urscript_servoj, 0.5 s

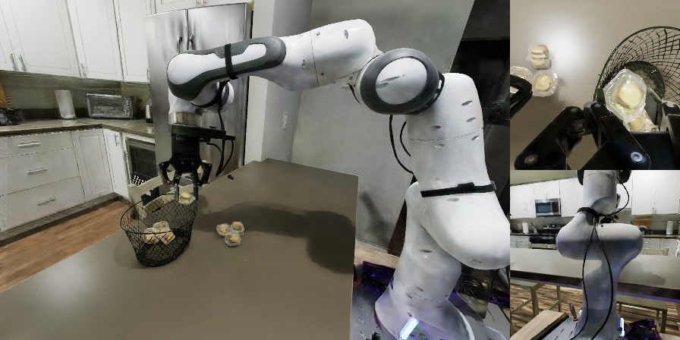R joints 13 22 -5 -86 22 94 35, 595 184 140, -25 31 -92, 53 84 13, 46. Camera 223 559 408, 40 -85 -34, -89 -44 7
servoj([0.2195, 0.3837, -0.0834, -1.4960, 0.3841, 1.6461, 0.6101])
rq_move(124)

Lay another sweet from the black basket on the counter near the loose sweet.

servoj([0.1553, 0.2695, -0.1319, -1.6538, 0.3508, 1.6446, 0.4797])
rq_move(126)
